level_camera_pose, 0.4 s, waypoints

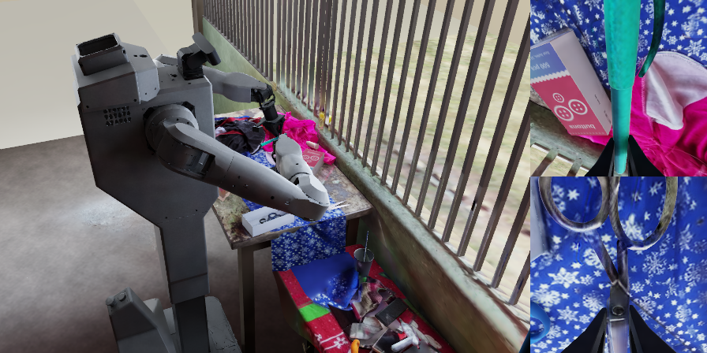R 69 1203 1657, -1 100 0, -52 0 85, 17. L 59 1090 1913, 33 94 -4, -65 26 71, 10. Camera 1437, 0 56 83, 100 0 0
R517801664499600500448500585017 L515773728533594496435526571010

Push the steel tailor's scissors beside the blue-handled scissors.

R536800668499600500461499592000 L515773728533594496435525571000
